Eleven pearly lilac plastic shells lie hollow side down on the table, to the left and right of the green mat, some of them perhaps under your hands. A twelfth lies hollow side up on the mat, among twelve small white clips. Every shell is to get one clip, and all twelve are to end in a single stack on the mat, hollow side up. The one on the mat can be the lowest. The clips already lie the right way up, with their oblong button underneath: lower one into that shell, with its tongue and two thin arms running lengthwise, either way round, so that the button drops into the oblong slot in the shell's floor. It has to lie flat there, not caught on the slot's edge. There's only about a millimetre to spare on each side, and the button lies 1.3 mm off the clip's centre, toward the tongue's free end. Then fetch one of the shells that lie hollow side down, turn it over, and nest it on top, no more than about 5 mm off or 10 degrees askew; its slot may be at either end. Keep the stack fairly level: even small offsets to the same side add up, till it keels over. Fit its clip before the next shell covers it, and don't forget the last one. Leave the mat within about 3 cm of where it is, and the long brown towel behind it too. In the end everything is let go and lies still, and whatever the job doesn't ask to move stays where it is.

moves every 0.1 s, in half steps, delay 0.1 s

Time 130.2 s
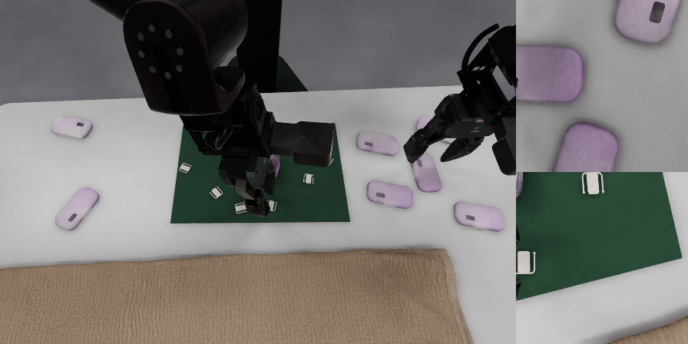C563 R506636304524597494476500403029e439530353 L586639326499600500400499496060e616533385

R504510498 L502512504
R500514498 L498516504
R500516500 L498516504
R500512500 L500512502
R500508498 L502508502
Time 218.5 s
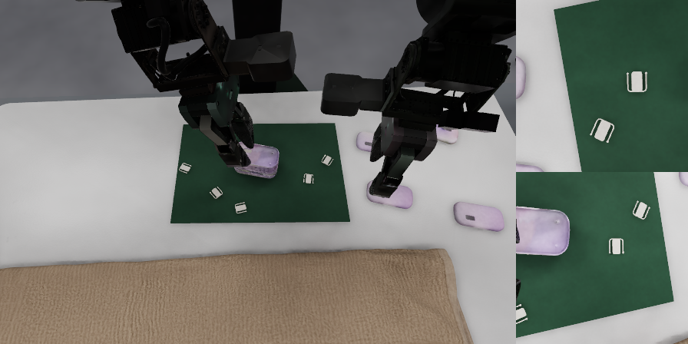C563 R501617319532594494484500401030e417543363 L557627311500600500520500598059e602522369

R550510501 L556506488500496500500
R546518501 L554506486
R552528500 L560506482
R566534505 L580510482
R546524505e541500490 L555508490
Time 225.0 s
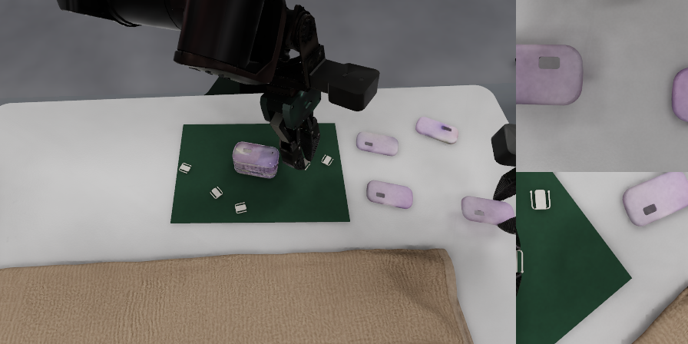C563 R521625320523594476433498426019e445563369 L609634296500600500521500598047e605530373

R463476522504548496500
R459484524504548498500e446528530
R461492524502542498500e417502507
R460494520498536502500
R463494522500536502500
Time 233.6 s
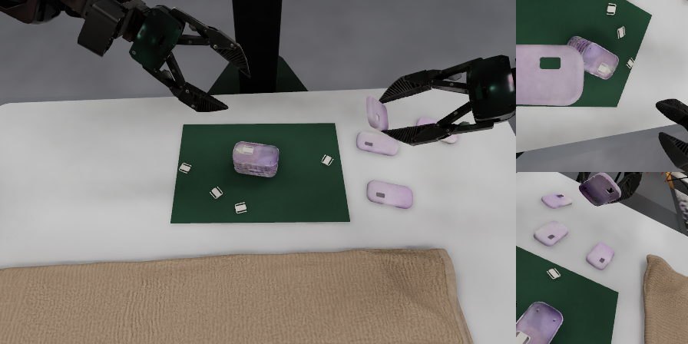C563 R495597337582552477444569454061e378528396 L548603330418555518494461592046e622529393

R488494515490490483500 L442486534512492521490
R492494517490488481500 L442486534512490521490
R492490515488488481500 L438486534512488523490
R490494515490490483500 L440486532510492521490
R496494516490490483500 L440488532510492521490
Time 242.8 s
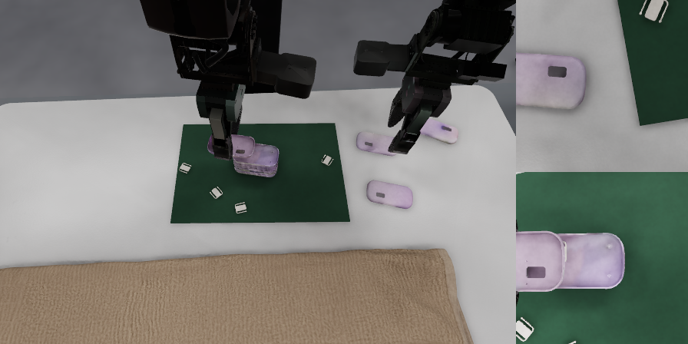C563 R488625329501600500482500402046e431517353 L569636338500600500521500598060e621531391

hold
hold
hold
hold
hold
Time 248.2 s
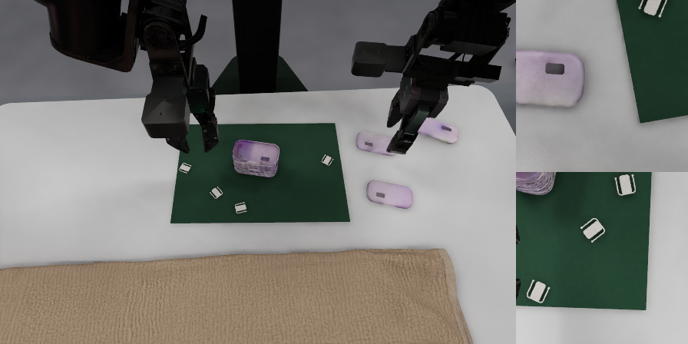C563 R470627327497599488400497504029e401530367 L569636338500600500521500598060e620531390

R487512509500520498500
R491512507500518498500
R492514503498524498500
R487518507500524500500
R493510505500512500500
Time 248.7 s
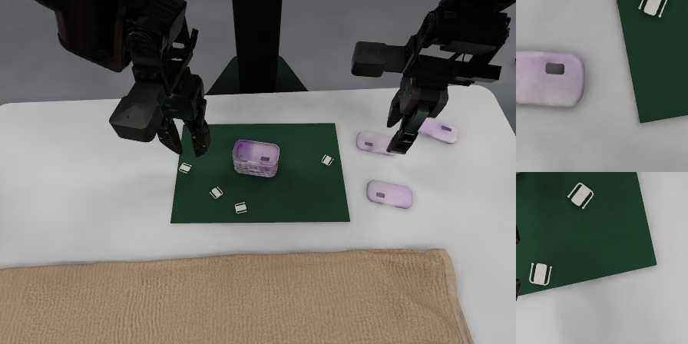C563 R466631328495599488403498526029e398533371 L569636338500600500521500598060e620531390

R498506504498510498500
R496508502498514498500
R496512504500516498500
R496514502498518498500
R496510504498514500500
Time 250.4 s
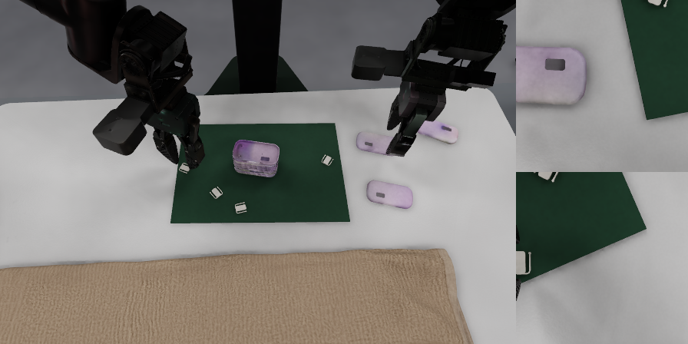C563 R463637325495599487408501540029e398537373 L570639338500600500523500597060e620532391

R498514502 L496514500
R500510502 L498510502
R500508500 L496506500
R500506502 L498504500
R498504502 L496502500
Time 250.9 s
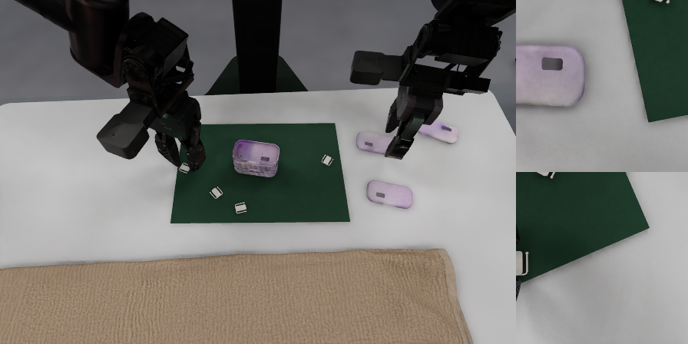C563 R463639325495599487408501540029e399538372 L570641338500600500524500597060e620533390

R498502502500500500485 L496502502500502500479
R498500500500500500485 L496502502500502500479
R498500500500500500488 L496500500500502500483
R498500500500500500495 L498500500500502500493
R498500500500500500495 L498500500500500500493
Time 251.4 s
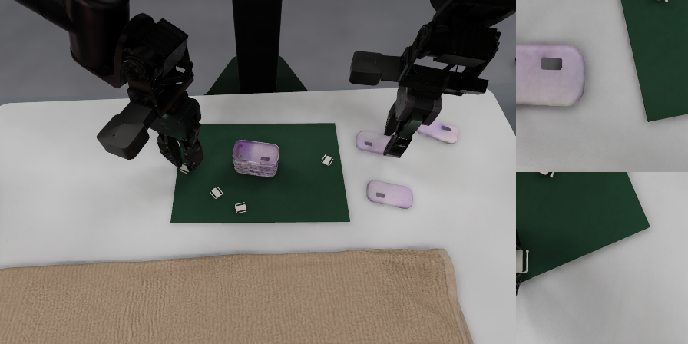C563 R463639326495599487408501540019e398537372 L570642338500600500525500597046e620533390

R498500500500500500495 L500500500500500500493
R498500500500500500505
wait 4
R506474501500496502500 L500472500
R510448501500492502500 L500442500
R536436498500490498500 L501454492
R551438497500492498500 L499480490
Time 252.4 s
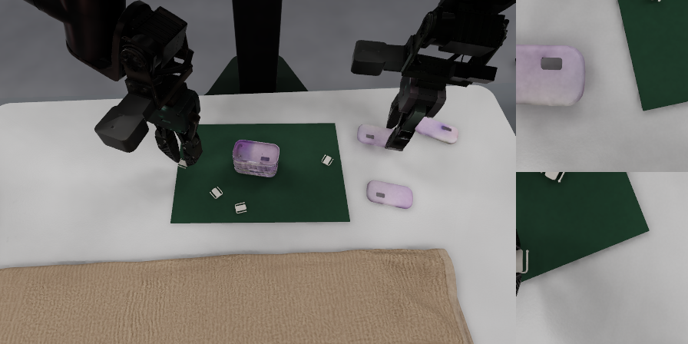C563 R464632326494599487407499537019e399535371 L569635339500600500525500597046e621531391

R561440498498490498500 L502496498
R568452499498490498500 L502496498
R574464500498490498500 L502498496
R578472502500490498500 L500498496
R576480500500492498500
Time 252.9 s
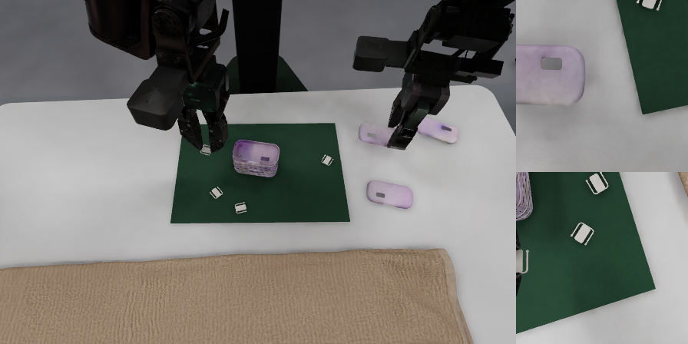C563 R480622327495599487404499529019e406533365 L570635339500600500525500597046e621530391

R579488498498492498500e556488464
R572494502500492498500e556484468
R546496501500494500500
R536502498498496500500
R534508500500496500500
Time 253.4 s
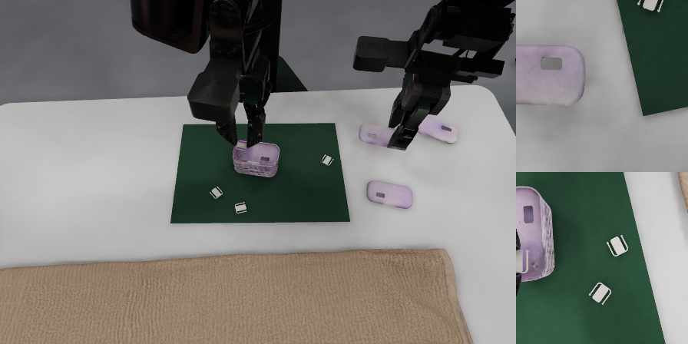C563 R495620327497599486403500524019e417531359 L570635338500600500525500597046e621530391

R536510502500494500500e534490484
R528508503e530486485
R520504500
R518504500500498500500
R520504500
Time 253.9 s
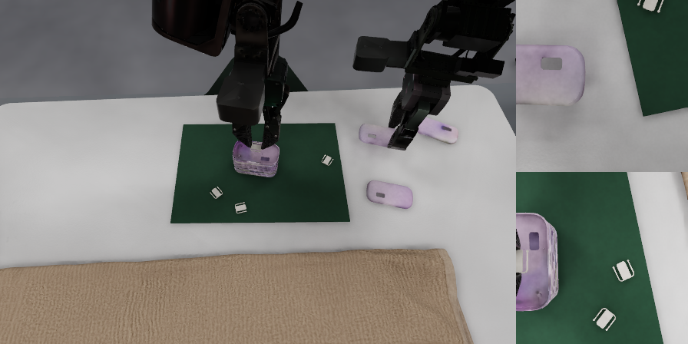C563 R501622327497599486402500521019e423530357 L570635338500600500525500597046e621530391

R518504502
R518506504500498500500
R516506504e517492494
R512504501e511490495
R504498498
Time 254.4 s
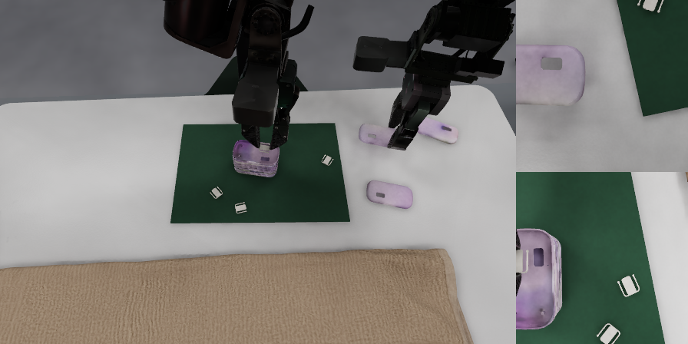C563 R504624327497599486402500519019e426530356 L570635338500600500525500597046e621530391

hold
hold
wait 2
R501502494
R497506488
R496508483
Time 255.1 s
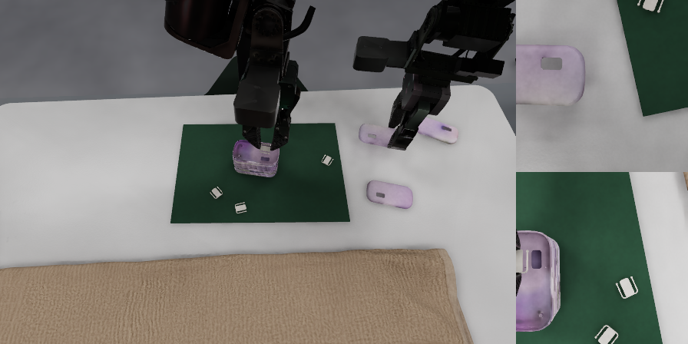C563 R504624326497599486402500519019e427530355 L570635338500600500525500597046e621530391

R496508485
R499510492
R500514498
R502514502
R500508500
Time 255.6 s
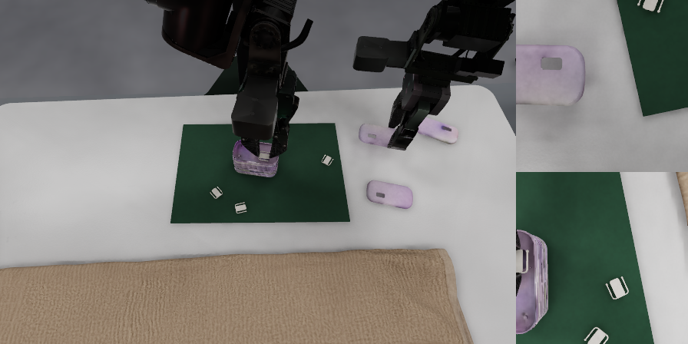C563 R504626324497599486402500520019e428530355 L570635338500600500525500597046e621530391

hold
hold
hold
R500502500500498500514
hold
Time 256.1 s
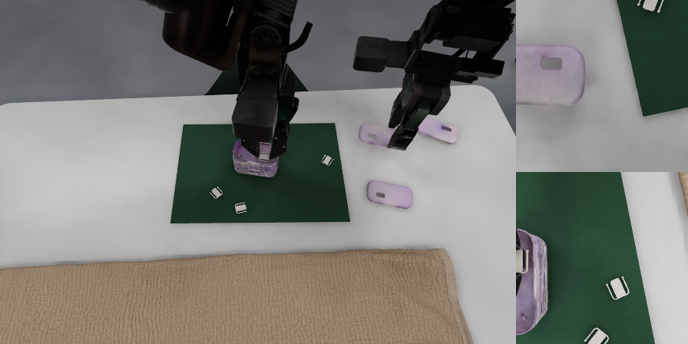C563 R504626324497599486402500519021e428531355 L570635338500600500525500597046e621530391

hold
R500500500500500500494
R500500500500500500491
R500500500500500500492
hold
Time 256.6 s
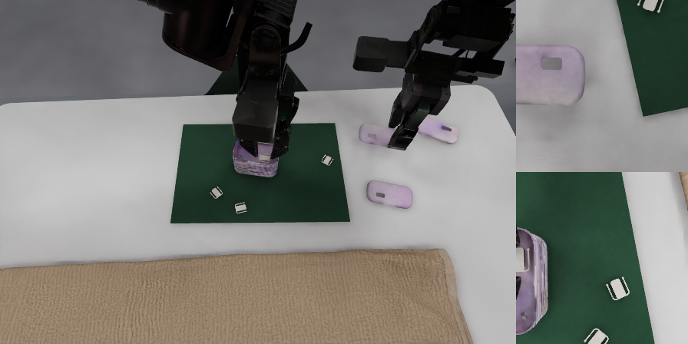C563 R503627324497599486402500519023e428531355 L570635338500600500525500597046e621530391

hold
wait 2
R500492500
R500484500
R500472500506500497500
R498466500511500495500
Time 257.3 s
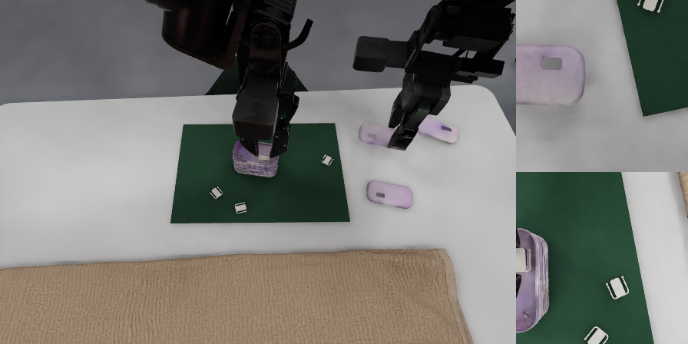C563 R504624325498599488402500518022e427530355 L570635338500600500525500597046e621530391

R489464493510500497540
R483468494512500497540
R488480495508502499531
R495490491502502500513
Re498508502
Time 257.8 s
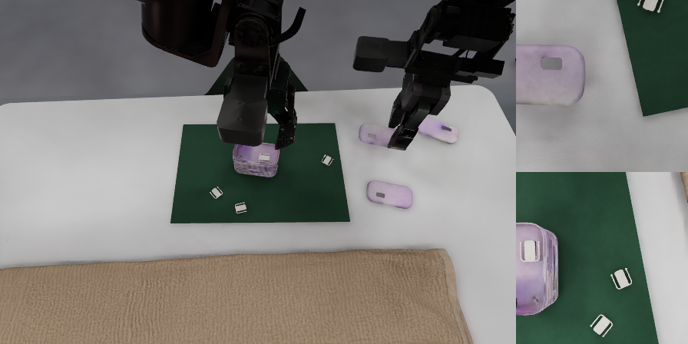C563 R501619324499600496402500519060e425527355 L570635338500600500525500597046e621530391

Re496508504
hold
hold
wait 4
R500494500495496491500 L498488502503496506490
R500488500490490485500 L496476502508492515490
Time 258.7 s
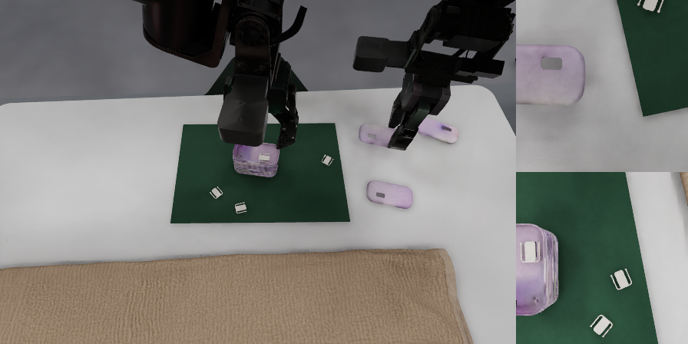C563 R502618324502600494402502518061e422528357 L569634339499600501524499597046e622530392

R500480504486486476500 L490462499511486525490
R501472506485482472500 L484452498513484530490
R495468510483480470500 L474448501515482530490
R495466512483480470500e421506546 L466450502515482530490
R492468515483482470500e424508552 L457454503515484532490
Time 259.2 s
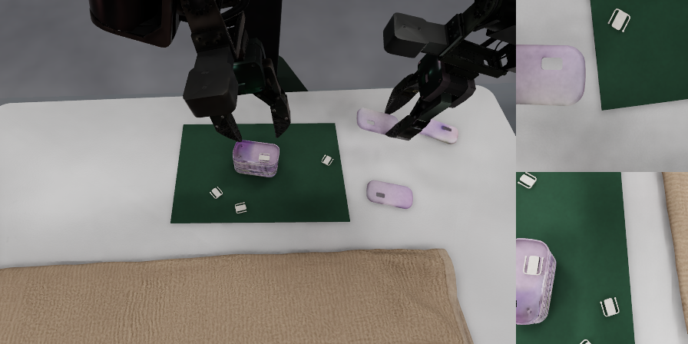C563 R501612324527595483404527500061e406526364 L562623340473595513512490599046e625527396

R494470517483482468500 L457458505515484532490
R490472521483480470500 L455462509515484532490
R488472521485482472500 L453464509515482532490
R488474523485482470500 L451466509517482530490
R488476523483482470500 L451468511517484530490
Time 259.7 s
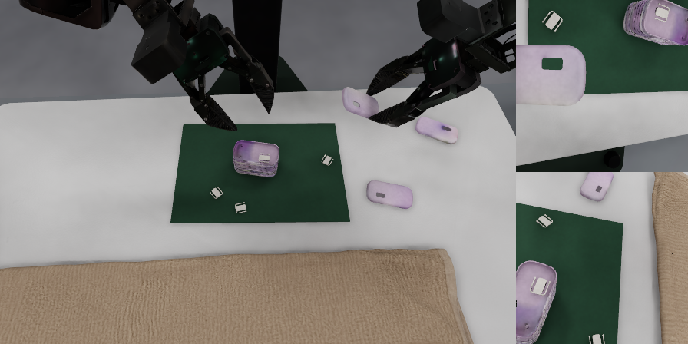C563 R499603329558577475419554476061e389527379 L548611343442579520501476597046e626528398

R483480524483482472500 L449470511515484532490
R487478527485482470500 L447474510515484532490
R485480527485482470500 L449476511517484530490
R485482529485482472500 L447476510517484530490
R487486531485482472500 L442476512517484532490
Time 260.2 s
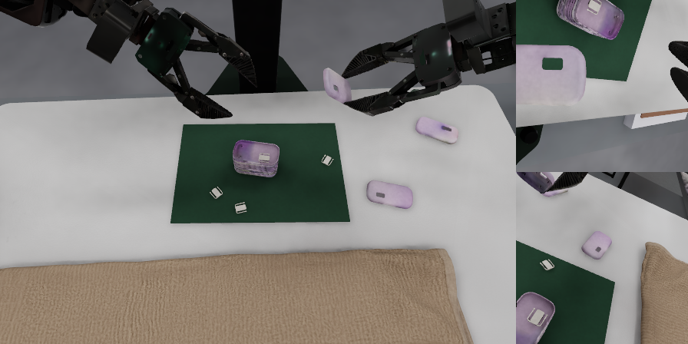C563 R496597334579557477439566456061e380526391 L535604345422559520496464593046e626530400

R489484529483482470500 L442478512517484532490e499528512
R489488531485484470500 L444480512517484530490e497532512
R489490529485484472500 L442480512517482532490
R495490532485482472500 L440482514517484532490
R499490530485482472500 L440486516519484530490
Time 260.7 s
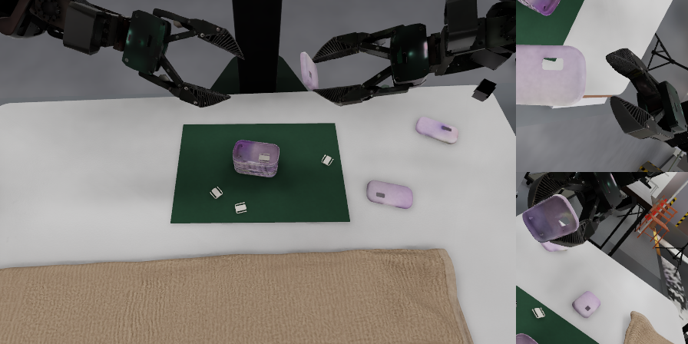C563 R495592341594529485468571437061e377528398 L520597347406532513496450587046e625536401

R498500518492490483500 L465494510512490517490
R506502515494492485500e506526501 L469498511510492515490
R514494516490490481500 L463490506510490521490
R517496514490490481500 L461494510512492521490
R509500509495494491500 L479502508509494511490
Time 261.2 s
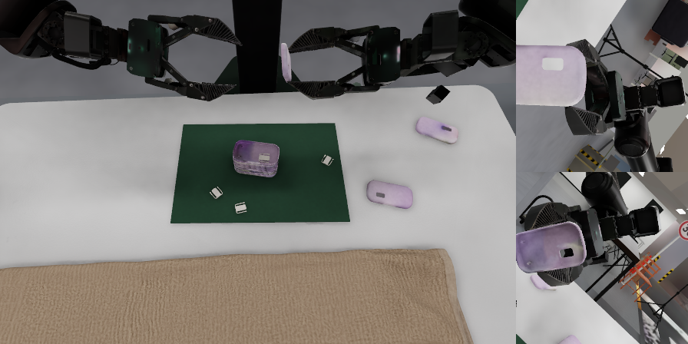C563 R497590345599512492486568428061e378533398 L510594348401513507498442581046e623542401

R510502503497494494500 L483502506505494507490
R512500503495494491500 L481500504505494509490
R512500503495494489500 L479500508507496511490
R510502505497494492500 L481502506507496509490
R510504503497496494500 L486504502505496509490
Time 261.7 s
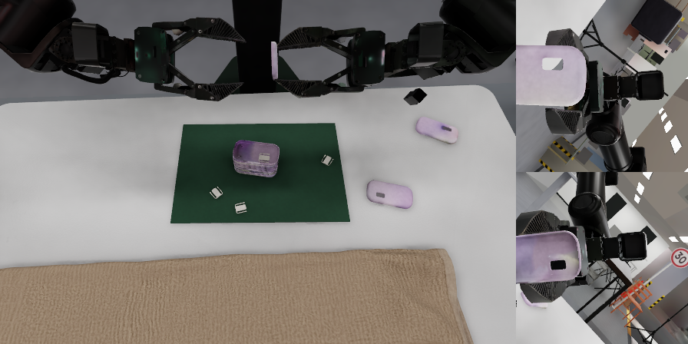C563 R499590346600504497495566425061e381537395 L506593349400505503499438579046e621545401

R510500503495496493500 L486502502505496509490
R510500505495494493500 L485502504505496507490
R508502503497496494500 L487502505506496505490
R504502500 L493502505
L497502506
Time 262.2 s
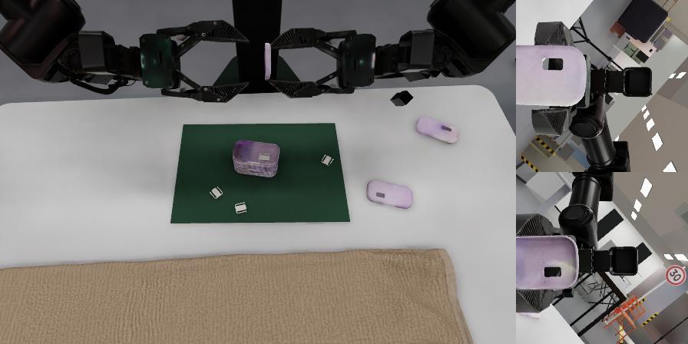C563 R500590346600499499500564423061e383540394 L503593349400501501500436577046e620547401

hold
hold
hold
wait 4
R508498499
R514496498
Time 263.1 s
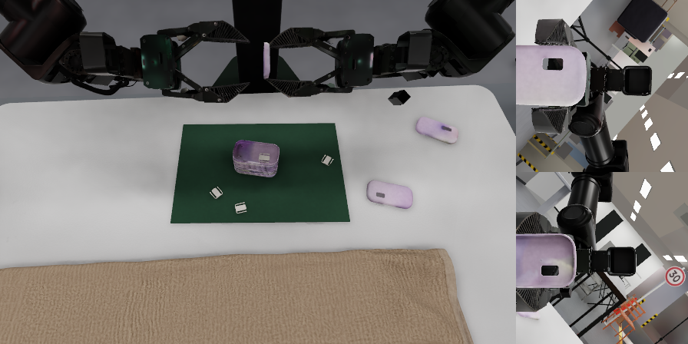C563 R501590346600499500500564423061e383540393 L503593349400500501500435576046e620548401

R517494496
R517492496
R515490496502500498500
R514492498
R516494500
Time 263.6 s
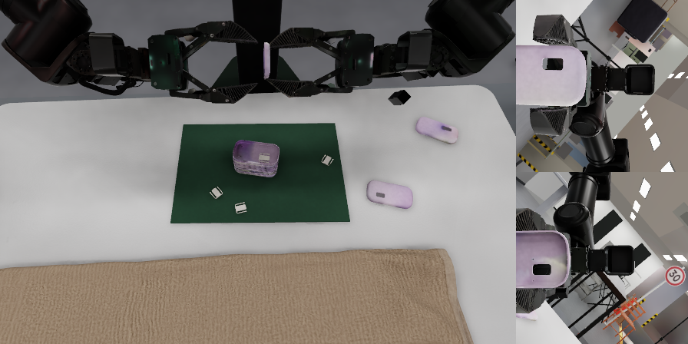C563 R504589345600499500500565424061e384541392 L503593349400500501500435576046e620548401

R510496499
R504494500
R502496498500500500478
R502496498500500500478
R500496498500500500482
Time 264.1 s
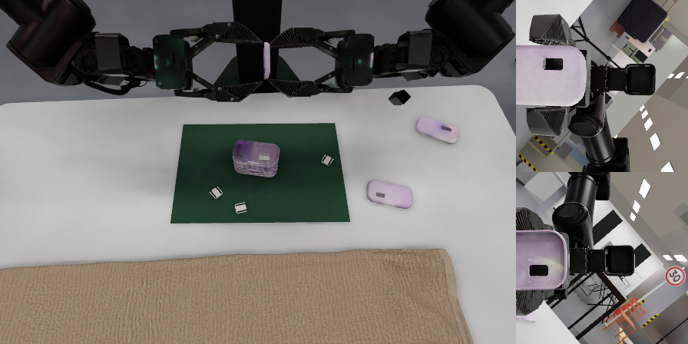C563 R505589346600499500500565424047e385542391 L503593349400500500500435576046e620548401

R500496498500500500492
R500496498500500500493
R500496498500500500493
R500498498
R500498500
